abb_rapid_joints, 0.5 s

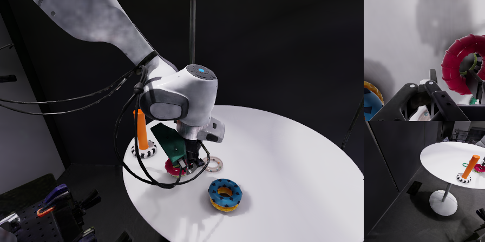R joints -11 21 -8 -126 27 143 -26, 524 -150 57, 5 21 -98, 23 95 22, 45. Camera 190 -492 494, 60 64 -48, 72 -69 -2
MoveAbsJ [-10.8,20.7,-8.4,-126.1,26.9,143.0,-26.2], vmax, fine, tool0;
g_MoveTo 45.2;

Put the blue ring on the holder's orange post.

MoveAbsJ [-26.1,23.0,-8.3,-116.6,40.6,125.8,-44.3], vmax, fine, tool0;
g_MoveTo 44.8;
